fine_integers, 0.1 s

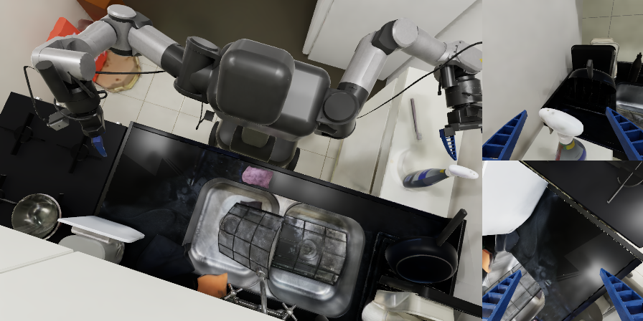R 260 -460 246, 48 6 -88, -70 -57 -42, 101. L -42 655 280, 91 40 -13, 40 -92 -1, 101. Camera 316 23 1099, -15 -5 -99, -30 95 0
26043,-46005,24632,-24982,12740,-5938,10137,-4177,65529,28000,-21331,-4373,-18648,10077

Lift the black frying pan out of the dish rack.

26024,-46036,24605,-24968,12772,-5935,10182,-3977,65506,28087,-21379,-4046,-18514,10220
